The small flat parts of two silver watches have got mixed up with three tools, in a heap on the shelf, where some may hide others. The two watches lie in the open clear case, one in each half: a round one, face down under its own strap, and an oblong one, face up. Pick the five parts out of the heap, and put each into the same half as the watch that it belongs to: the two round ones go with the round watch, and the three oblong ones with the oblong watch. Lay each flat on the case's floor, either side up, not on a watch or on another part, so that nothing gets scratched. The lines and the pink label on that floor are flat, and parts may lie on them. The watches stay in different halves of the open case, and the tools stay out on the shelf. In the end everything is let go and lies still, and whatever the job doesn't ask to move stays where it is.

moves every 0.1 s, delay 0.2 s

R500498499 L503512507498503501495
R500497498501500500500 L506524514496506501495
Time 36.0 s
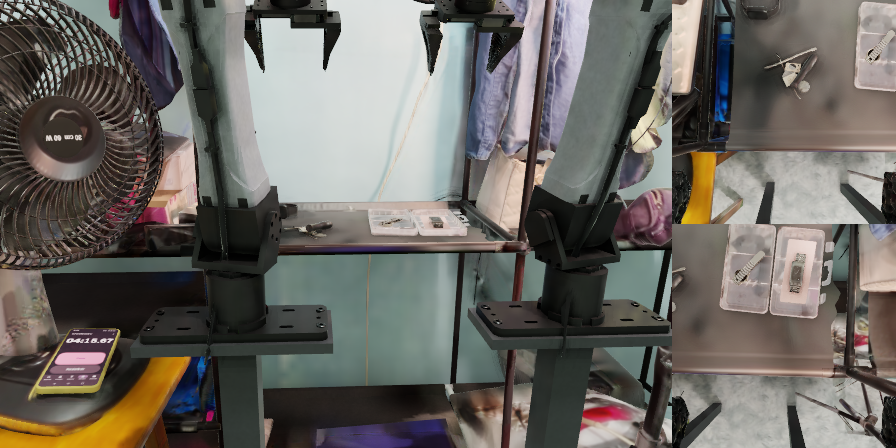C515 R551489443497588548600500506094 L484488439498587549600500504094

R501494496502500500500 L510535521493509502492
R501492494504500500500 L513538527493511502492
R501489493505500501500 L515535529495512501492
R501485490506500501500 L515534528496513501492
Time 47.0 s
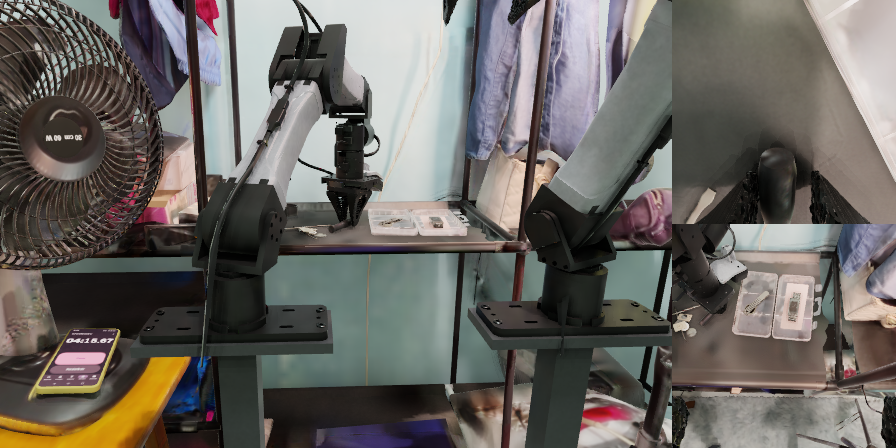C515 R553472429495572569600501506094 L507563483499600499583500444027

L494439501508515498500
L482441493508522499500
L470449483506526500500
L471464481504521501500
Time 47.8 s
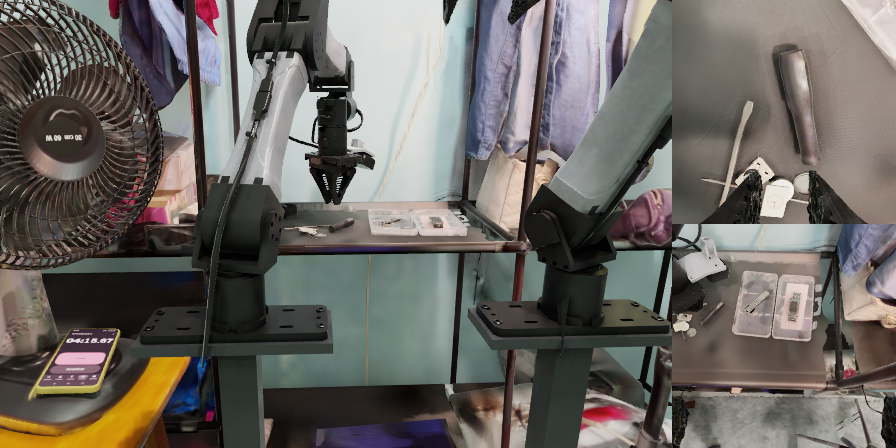C515 R553472429495572569600501506094 L498551477500600503566503425025

L485488501508515499500
L489488503508513499500
L491489502507511499500
L491488501506509499500
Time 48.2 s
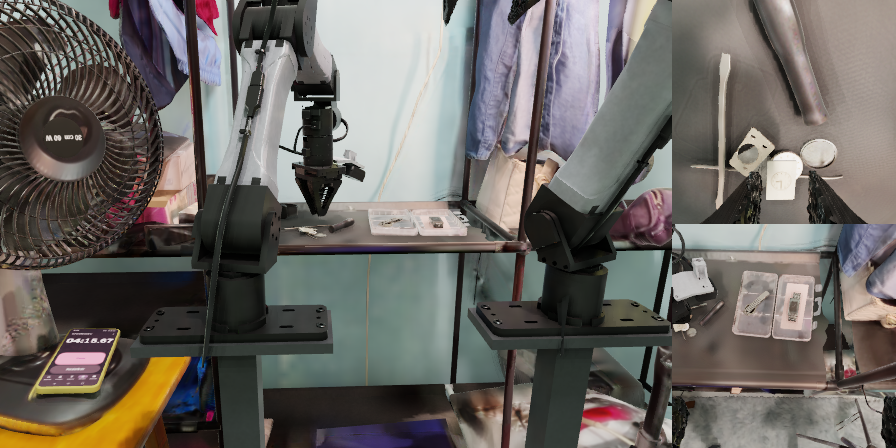C515 R553472429495572569600501506094 L492555472500600502555502416025

L493486502506507499500
L494485503506505499500
L494485502506504499500
L494485502505503499500
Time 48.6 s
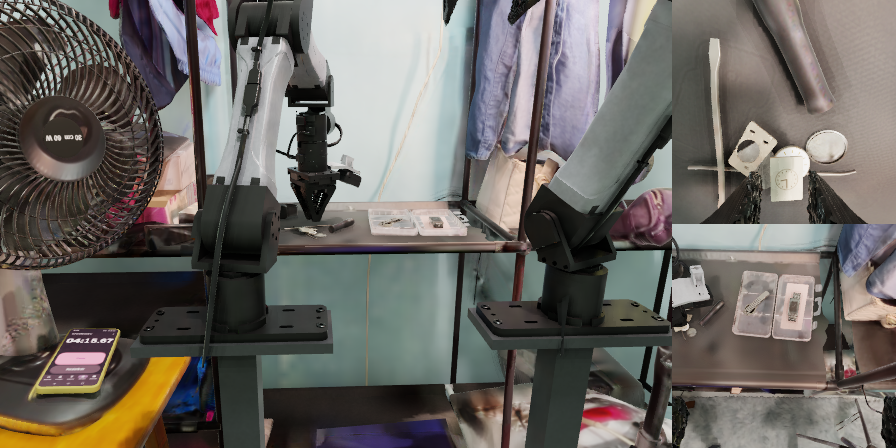C515 R553472429495572569600501506094 L490557471500600503550503413025

L494485502505503499500
L495485502505502499500
L496484502505502499500
L497483503505502499500
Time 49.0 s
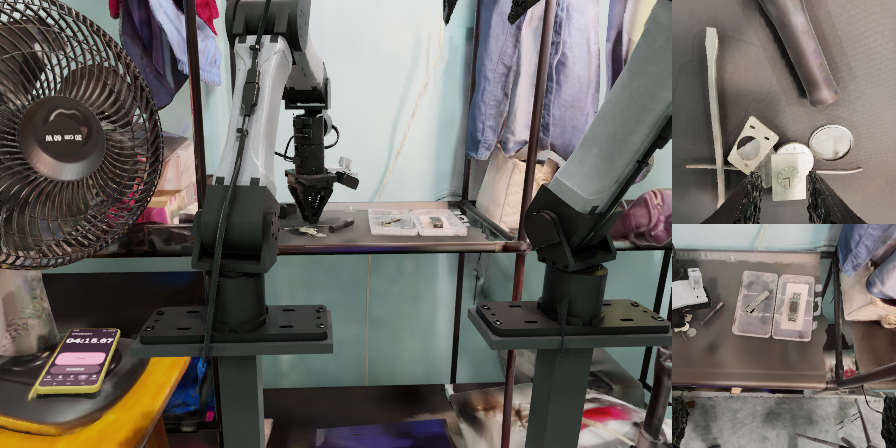C515 R552472429495572569600501506094 L488558471500600504548504413025

L498481504505502499500
L498481503504502499500
L498482503504503499500
L498482503504502499500
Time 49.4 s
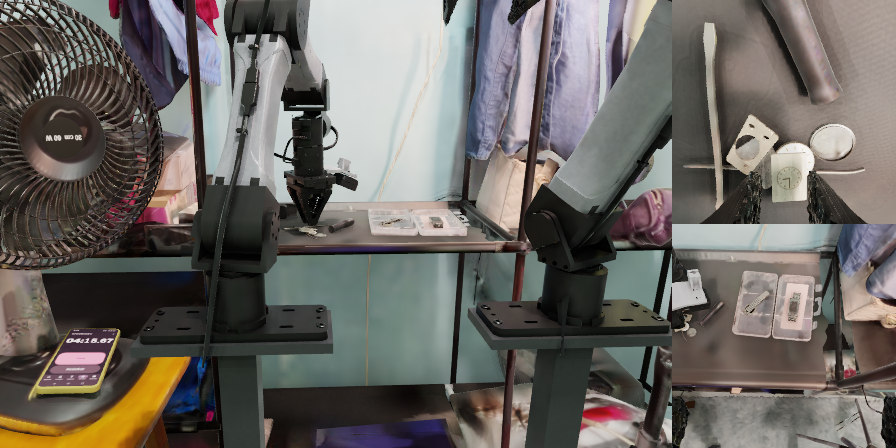C515 R552472429495572569600501506094 L488559470500600505549504413025

L498484503504502499500
L500489501
L501496500
hold
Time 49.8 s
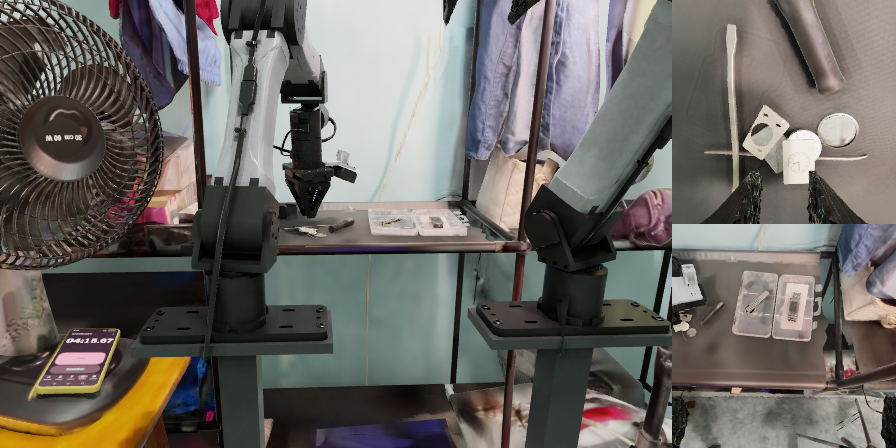C515 R552472429495572569600501506094 L487555472501600509547508412025

L501502499
L501502499
L501502500
L501502500
L501502499
hold
L501502500
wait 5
L497505496497497500500
L494509492496494501500
L494509492496494501500
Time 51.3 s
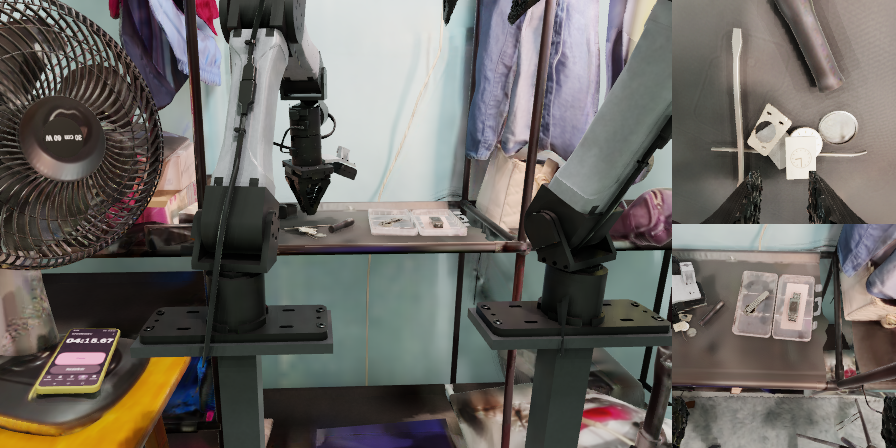C515 R552472429495572569600501506094 L487554472501599510546508412025

L495513491495495501500
L496517491494496501500
L497516491494497501500
L497518491493497501500
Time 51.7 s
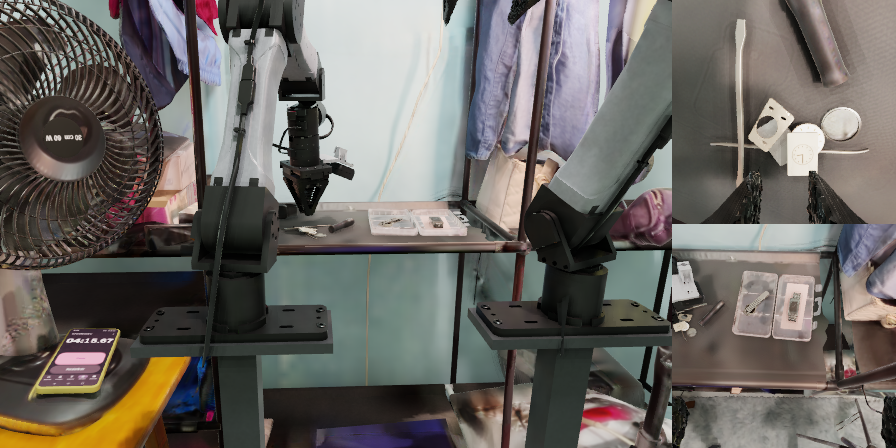C515 R552472429495572569600501506094 L486554472501600509549508413025

L497519490493498502500
L498516491494498502500
L498515491494498502500
L498515491494498502500
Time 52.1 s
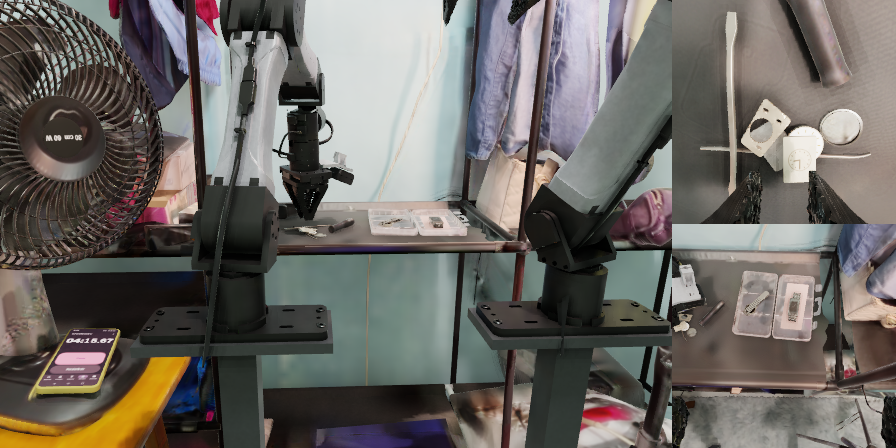C515 R552472429495572569600501506094 L486556471501600507550506413025

L497515491494498502500
L497515491494498502500
L497514491495498502500
L497514491495498502500
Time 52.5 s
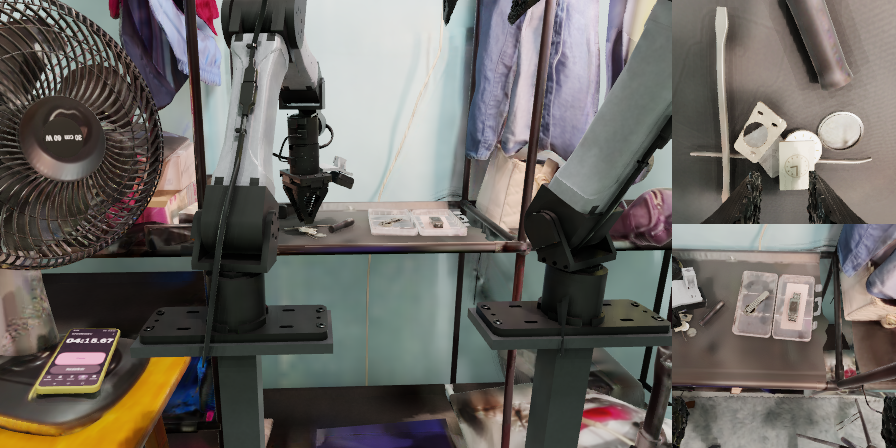C515 R552472429495572569600501506094 L486559471501600505550504413025

L497513491495498502500
L497513492495498502500
L497512492495498502500
L497511492495498502500
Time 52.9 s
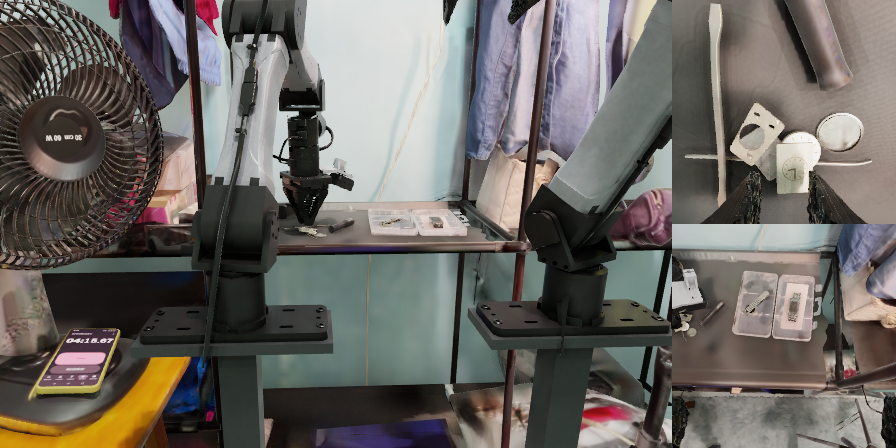C515 R552472429495572569600501506094 L486559470500600504550503413025

L497510492496498502500
L497510492496498502500
L497508493496499502500
L498506495497499501500
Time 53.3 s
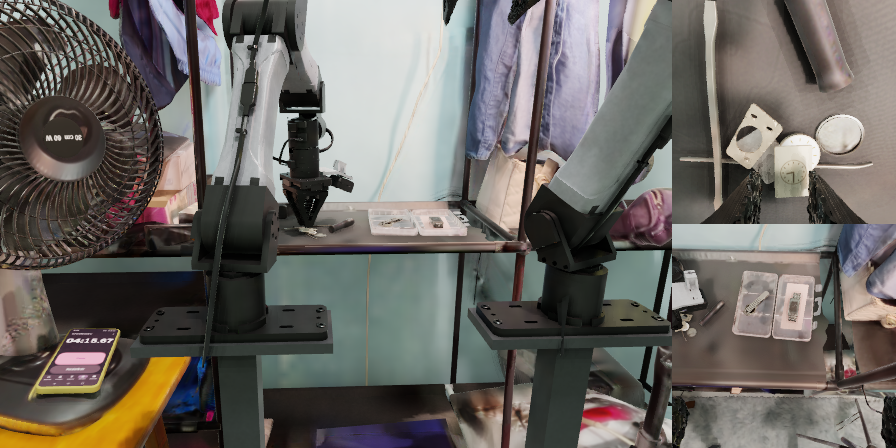C515 R552472429495572569600501506094 L486560470500600503550503414025

L498503496
L498500497
L498500497
L498499498
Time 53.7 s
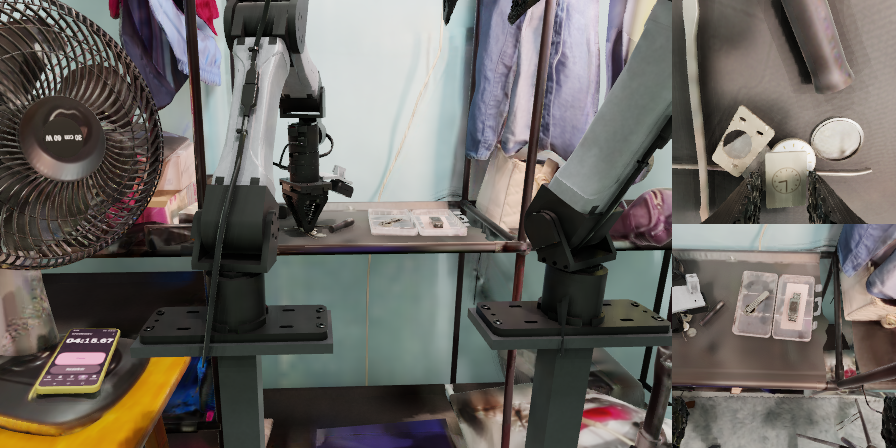C515 R552472429495572569600501506094 L486562469500600501551501414025

L498499498
L499499499
hold
hold
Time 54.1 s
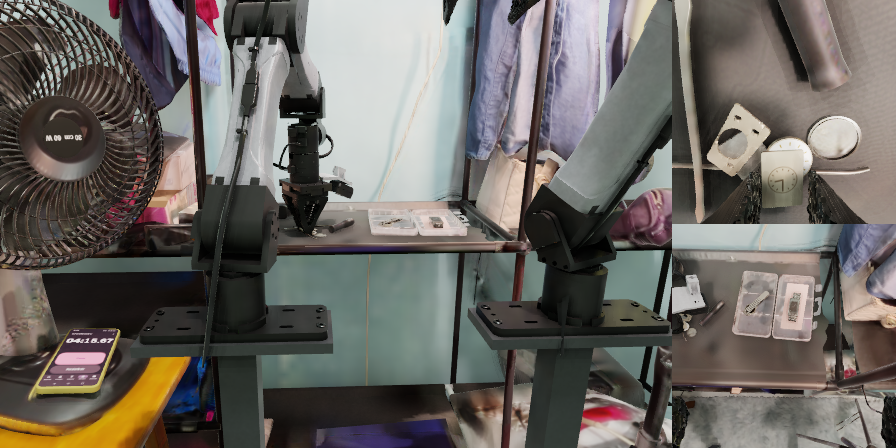C515 R552472429495572569600501506094 L486563468500600500551500414025

L500499500500500500495
L500499500500500500495
L500499500500500500492
L500499501501500500492
L500499501501500500493
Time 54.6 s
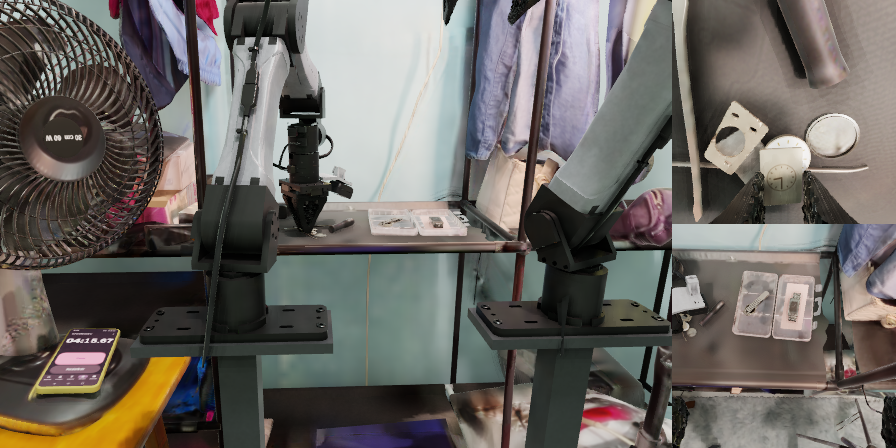C515 R552472429495572569600501506094 L486563468500600500551500414019

L500499501501500500494
L500499501501500500495
L500499501501500500495
L500499501501500500506
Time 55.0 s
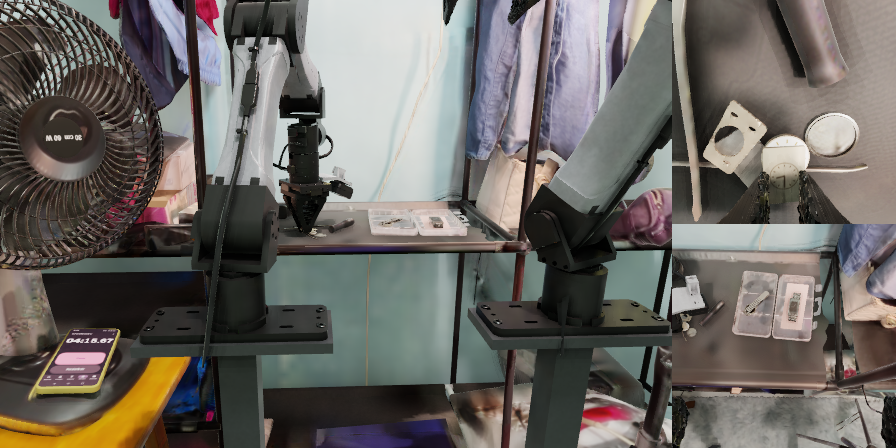C515 R552472429495572569600501506094 L486563468500600500551500414017

hold
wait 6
L501485504504500500500
L501470508509500499500
L509452513511505498500
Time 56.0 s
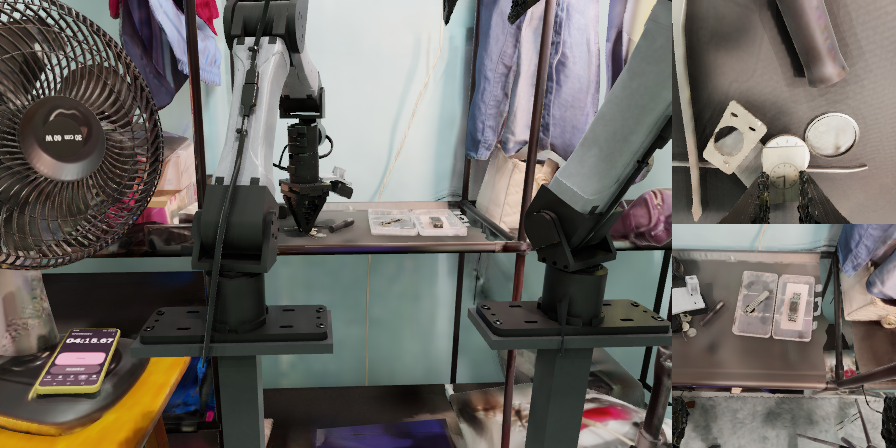C515 R552472429495572569600501506094 L486563468500600500551500414016

L517437517512509496500
L532448516510513496500
L543463512508515497500
L552480503504516497500
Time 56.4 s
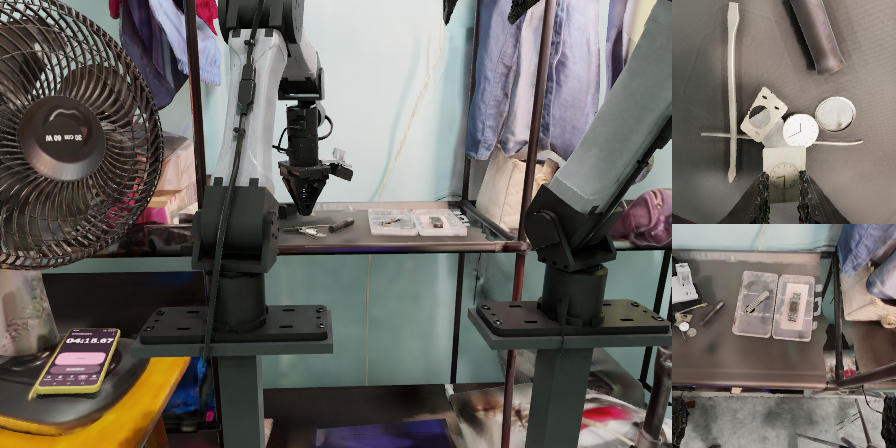C515 R552472429495572569600501506094 L486552471500600509550508414016

L555487501503516497500
L553488505504515496500
L552491508505514496500
L553496508504514496500
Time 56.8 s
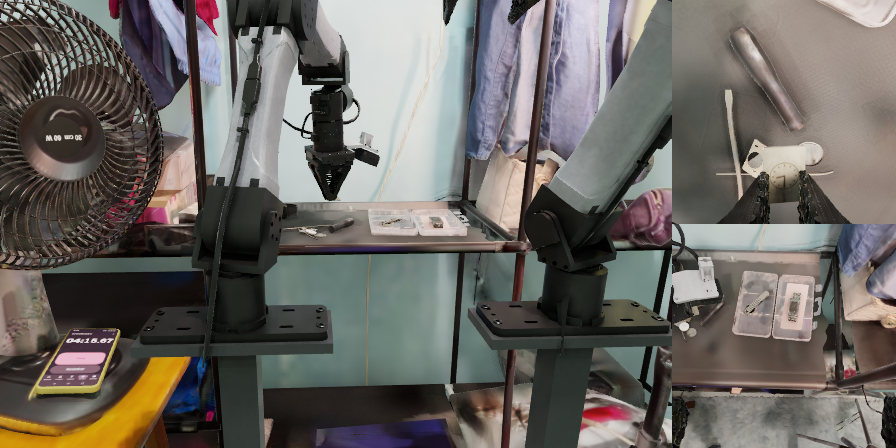C515 R552472429495572569600501506094 L500547472502599514538512408017

L554500508504514496500
L555503509504515496500
L555507509504515496500
L556508511505515495500
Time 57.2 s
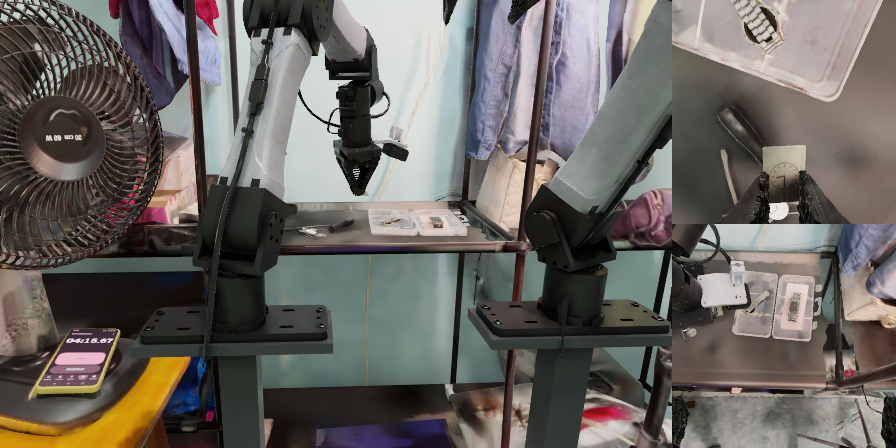C515 R552472429495572569600501506094 L513545472505598517526515405017

L557509513505515494500
L556511514506514494500
L553511514506513494500
L549510512506512494500
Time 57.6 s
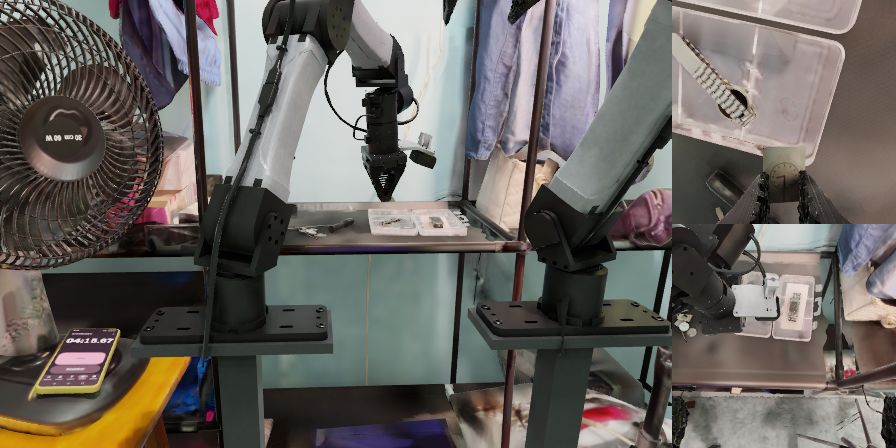C515 R552472429495572569600501506094 L526548472508598517514516402017

L540507512505510494500
L536505512505508494500
L533504512504507494500
L533504512504507494500
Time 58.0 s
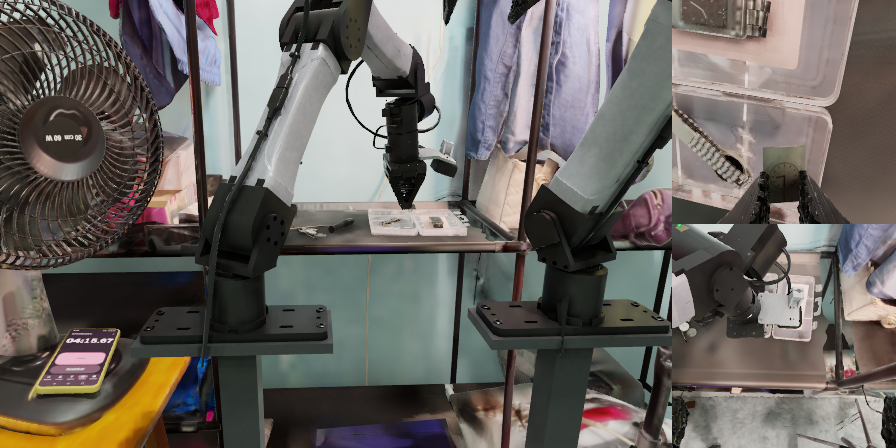C515 R552472429495572569600501506094 L535551472510598518507518402017

L532505510503507495500
L530505509503506495500
L527504508502505495500
L526504507502505495500
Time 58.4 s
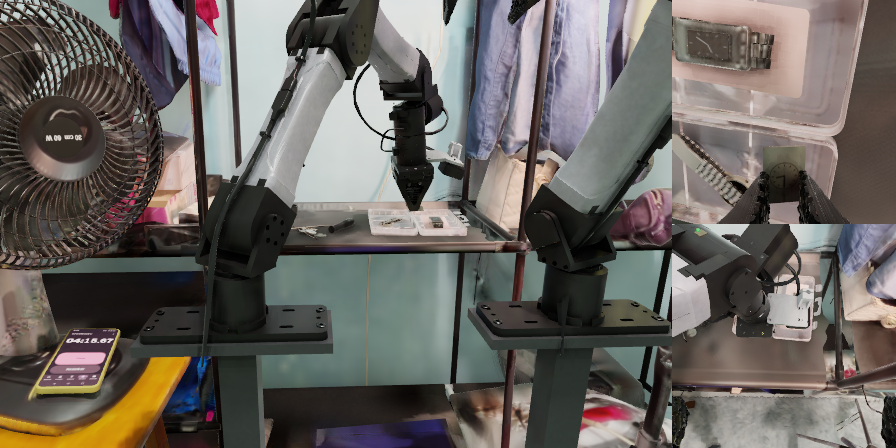C515 R552472429495572569600501506094 L539552473511597520504519402016

L526503508502504495500
L526504507502504495500
L525504506502504496500
L522504505502504496500
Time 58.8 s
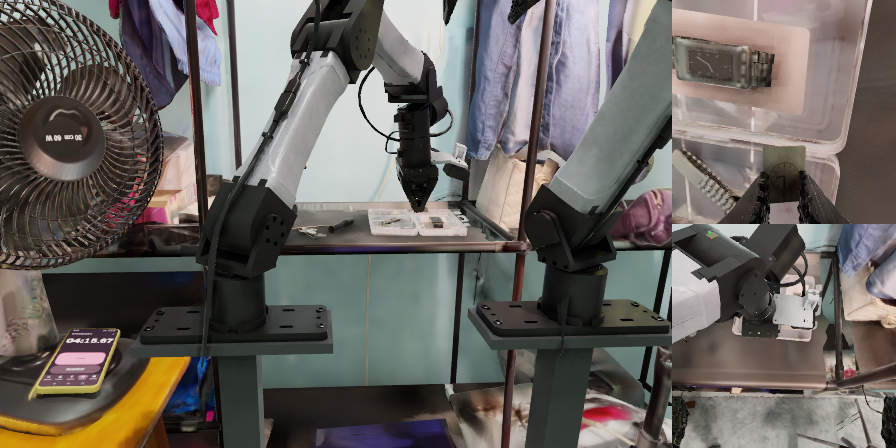C515 R552472429495572569600501506094 L542553474512597520503520402016

L520502506502503496500
L518502507502503496500
L518502507502503496500
L518502507502503496500
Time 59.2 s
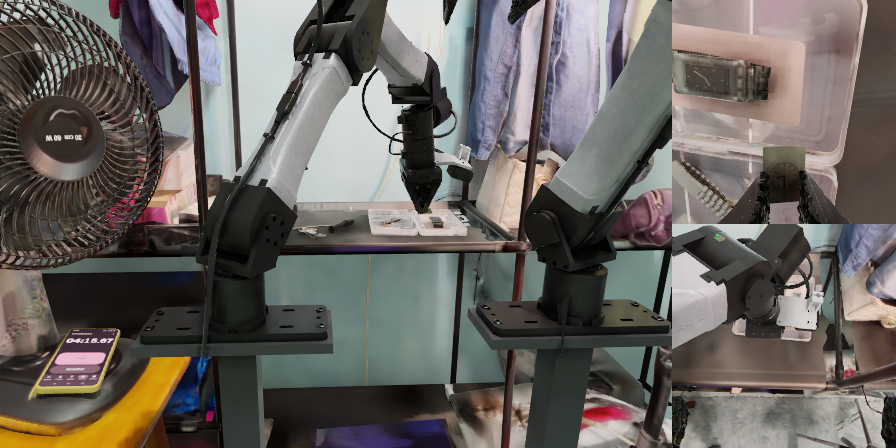C515 R552472429495572569600501506094 L544554474512597520502520402016

L515502505501502496500
L511501502501502497500
L507499501500501497500
L504499501
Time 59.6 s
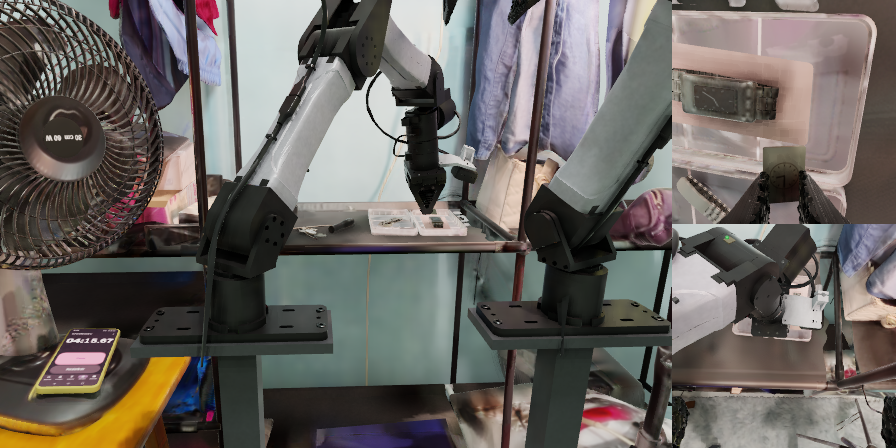C515 R552472429495572569600501506094 L547554475514597521501521402016

L502499501
hold
hold
hold
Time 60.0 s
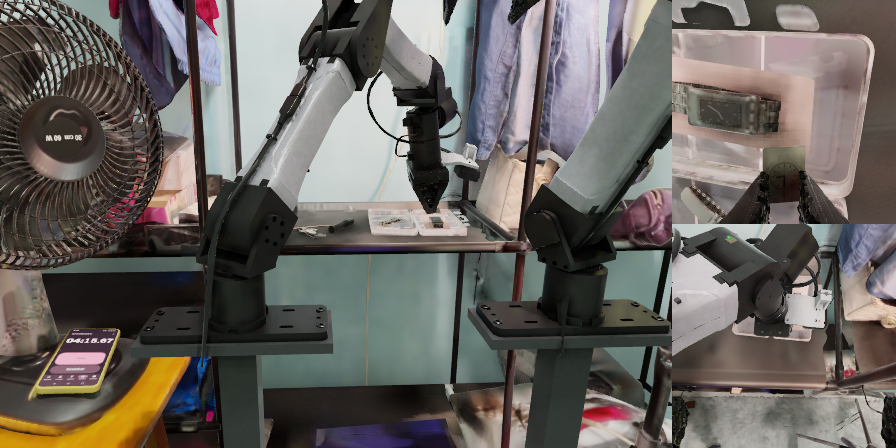C515 R552472429495572569600501506094 L548554475516596521501521402016

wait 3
L500504499
L500509497499500502500
L500513497498500502500
L499517496497500503500
L499513496498500503500
L499510497
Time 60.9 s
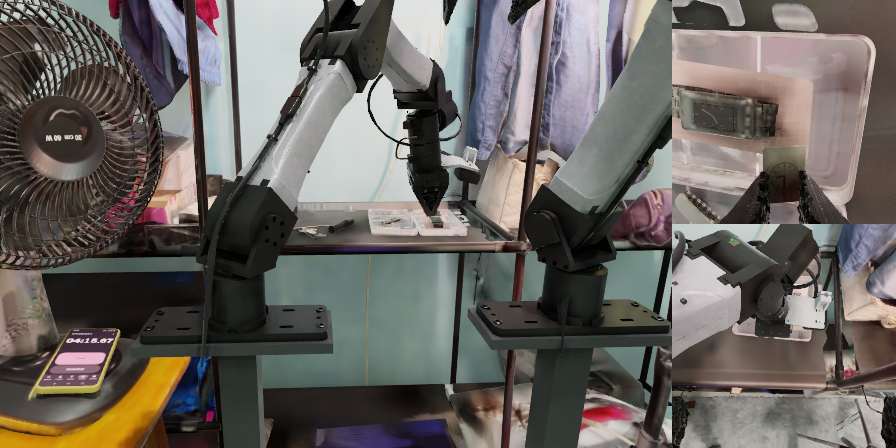C515 R552472429495572569600501506094 L548556475516597520500520402016

L499507497499500502500
L499506498
L498508497
L498509497
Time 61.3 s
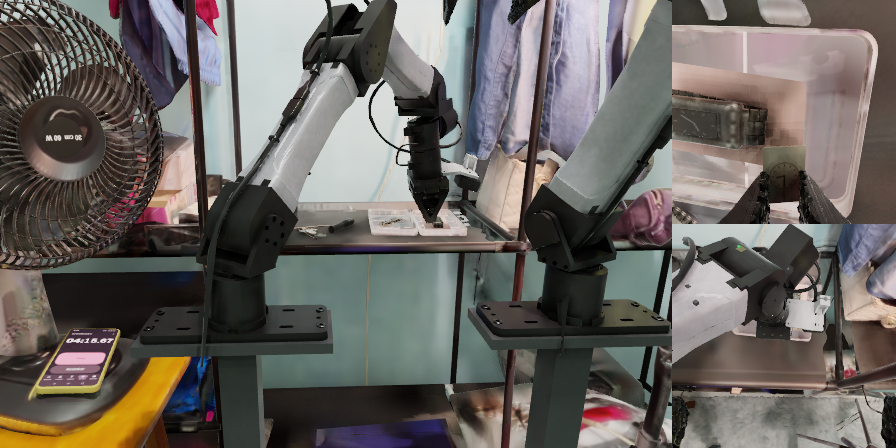C515 R552472429495572569600501506094 L548559475515597518500519402016

L498508497499500502500
L498509496
L497510495498500503500
L497510495498500503500
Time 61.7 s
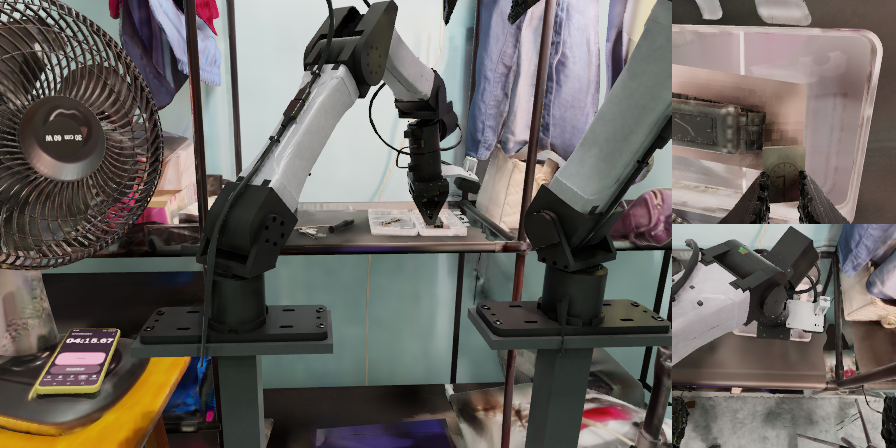C515 R552472429495572569600501506094 L549560475515597518500518402016

L497509495498500503500
L497506496
L497504496
L498502496
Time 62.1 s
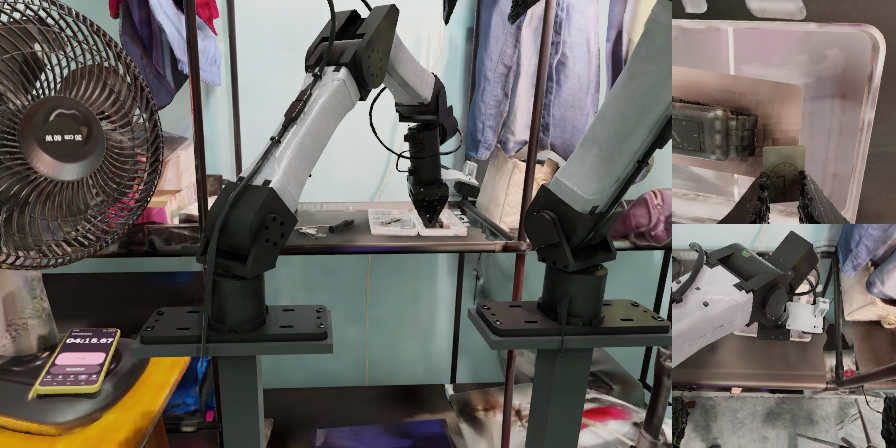C515 R552472429495572569600501506094 L548562475514598517500517401016

L498502496
L498502497
L497502497
L497502497
L496502498
L496502498
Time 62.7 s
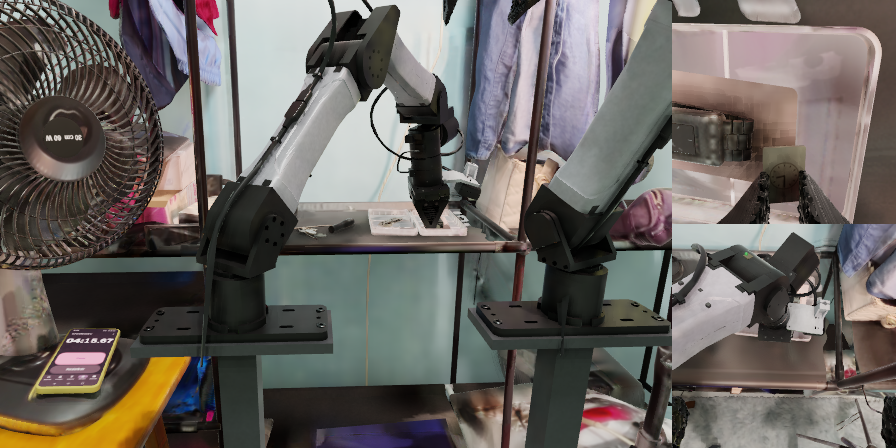C515 R552472429495572569600501506094 L549562474514598517499517401016

L496502498
L497502498
L498501498
L498501499
L499501499
L499501498
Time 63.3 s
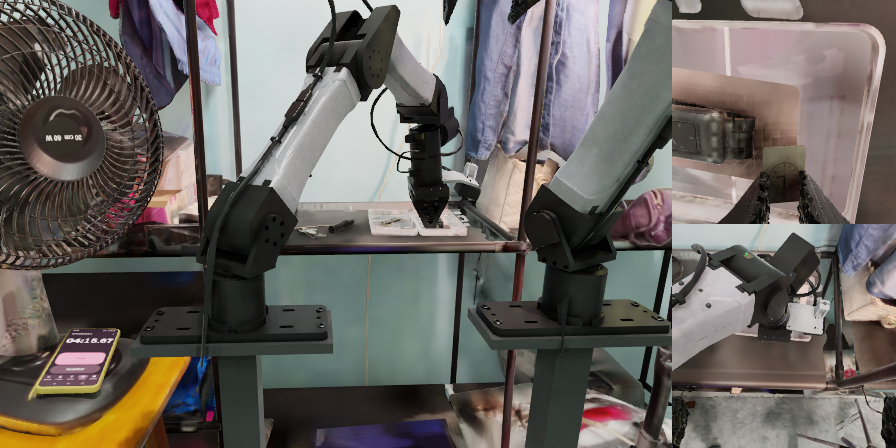C515 R552472429495572569600501506094 L548562475513598517499517402016

L499501498
L499501498
L499501499
L499501499
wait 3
L500501500500500500514
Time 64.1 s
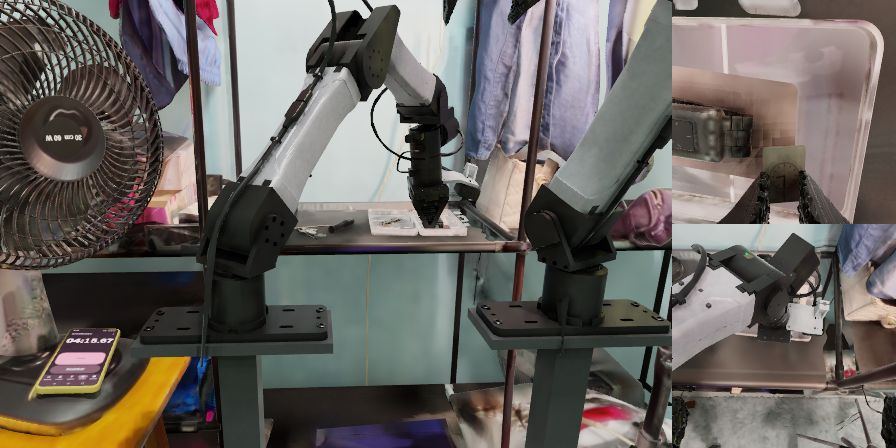C515 R552472429495572569600501506094 L548562474513598517499517401016

L500501500500500500512
L502485502503500498507
L503470504505500495500
L498450505504500497500
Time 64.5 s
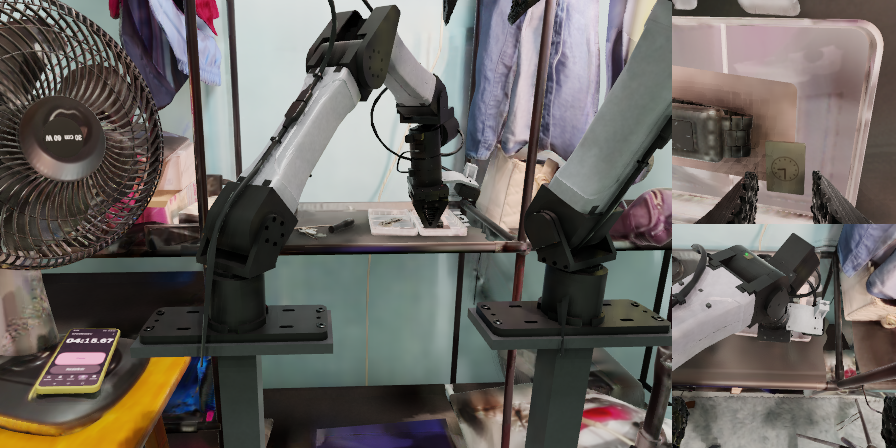C515 R552472429495572569600501506094 L548562474513598517499517401029

L492430506503500498500
L479430506503501499500
L467444502503502499500
L450465494499502502500
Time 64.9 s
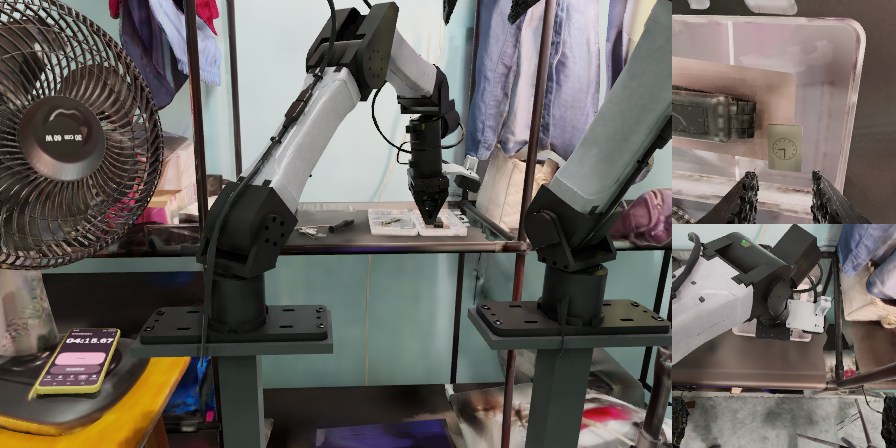C515 R552472429495572569600501506094 L548559474511598515499515401029

L459475495
L463477496501503501500
L465478495502504500500
L459476494502504500500
